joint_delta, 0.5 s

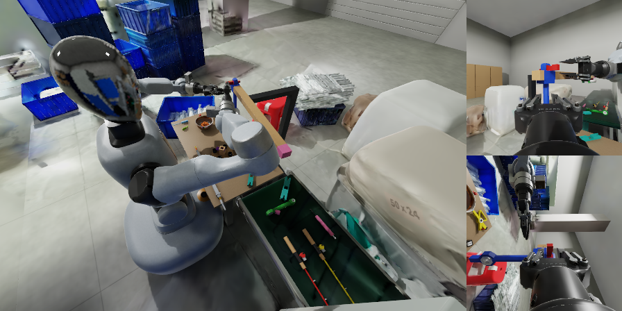R joints -125 -67 89 114 28 -15 28, 492 221 807, 49 87 0, 0 -1 100, 33. L joints 135 -4 -86 -97 -92 -17 51, 503 297 729, 59 -80 10, -80 -59 0, 26. Camera 75 -585 1304, 32 57 -76, 87 -49 0

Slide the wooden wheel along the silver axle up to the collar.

R511528489527489503501507 L500500500500500500500499
